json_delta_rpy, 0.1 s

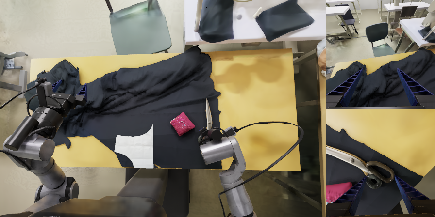R 207 -331 27, 5 -6 -100, -84 -54 0, 84. L 444 220 269, 82 -12 -56, -14 -99 1, 103. Camera 299 -198 986, 7 9 -99, 1 -100 -9

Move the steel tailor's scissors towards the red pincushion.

{"right": {"position": {"x": 0.3, "y": -0.2, "z": 0.3}, "grip": 0.42}}
